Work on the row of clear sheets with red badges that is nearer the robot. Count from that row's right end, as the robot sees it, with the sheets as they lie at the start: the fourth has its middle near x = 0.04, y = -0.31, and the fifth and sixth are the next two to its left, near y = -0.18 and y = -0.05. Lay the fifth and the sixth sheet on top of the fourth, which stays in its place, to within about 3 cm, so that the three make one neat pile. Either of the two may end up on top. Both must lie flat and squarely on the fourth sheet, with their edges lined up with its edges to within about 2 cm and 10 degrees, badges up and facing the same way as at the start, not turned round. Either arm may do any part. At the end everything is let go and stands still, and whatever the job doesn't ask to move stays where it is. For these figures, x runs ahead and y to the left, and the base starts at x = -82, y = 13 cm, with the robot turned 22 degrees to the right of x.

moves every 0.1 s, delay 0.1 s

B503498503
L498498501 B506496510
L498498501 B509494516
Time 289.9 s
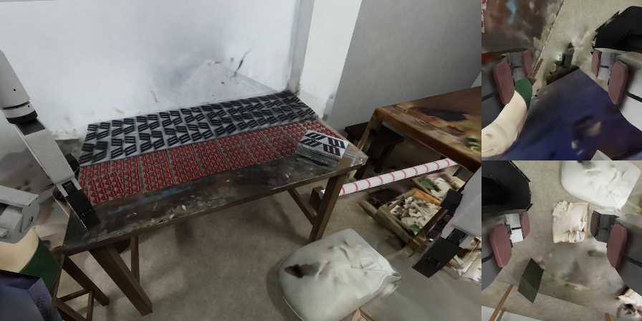C541 R611628318500600498574501567101e670566292 L392628346502600494574495432102e363586317 E500539

B511492518
B512491521
B512491523
B512491523
B512491524
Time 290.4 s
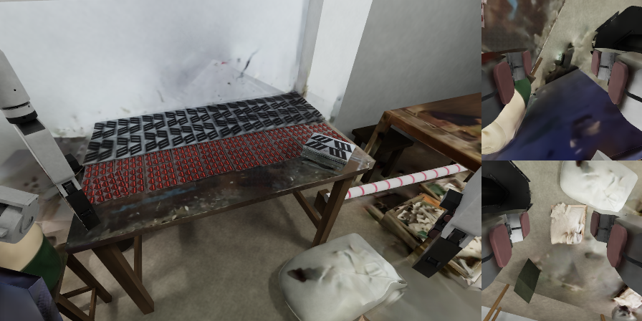C540 R612627321500600498574501567101e671565295 L393627349502600494574495433102e364585320 E500539

B512491524
B512491524
B512491524
B512491524
B512491524
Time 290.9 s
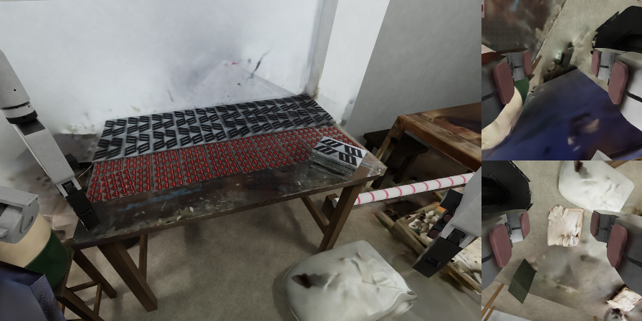C540 R610626320500600498574501567101e669563293 L391626349502600494573495432102e362583320 E500539

B512491524
B512491524
B512491524
B512491524
B512491524
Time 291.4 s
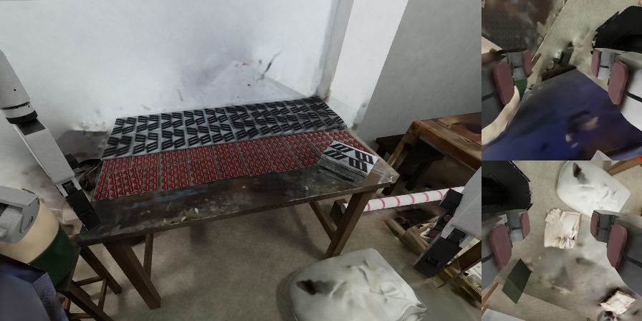C540 R610627322500600498573501568101e669565296 L391627347502600494574495433102e363585319 E500539

B509493518
B506495512
B504497508
hold
hold
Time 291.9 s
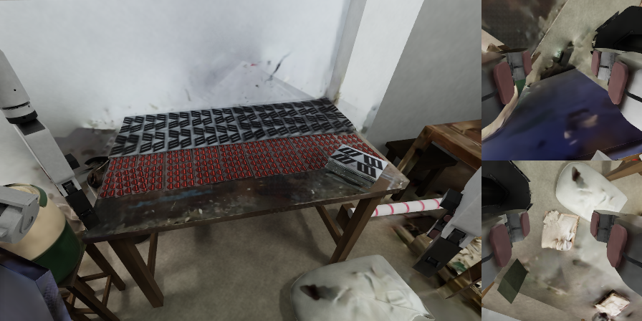C540 R611629319500600498574501567101e669566293 L391629347502600494574495433102e363586319 E500539

hold
hold
R498500503
R497500506501499499500
R492502512503498499500
R488503517504498498500
